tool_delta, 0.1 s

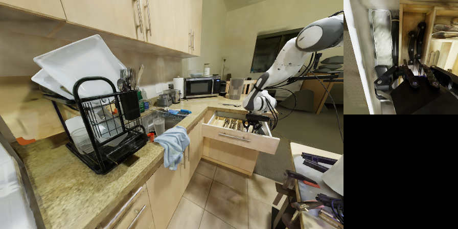R 631 497 789, -1 100 0, -85 -1 52, 30. Camera 382, -2 36 93, 100 5 0

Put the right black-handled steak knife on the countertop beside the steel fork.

R497499498502499503499
